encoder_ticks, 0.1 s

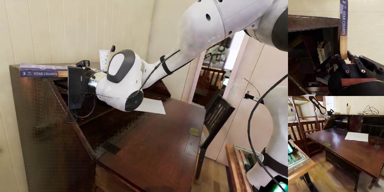R joints 43 36 -29 -96 -127 138 -114, 828 165 270, 97 -26 0, 0 0 100, 30. Camera 347 590 417, 33 -88 -33, -91 -40 15
2532,2455,1717,957,605,3616,751,30

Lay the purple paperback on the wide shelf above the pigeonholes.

2535,2453,1716,950,603,3613,756,0
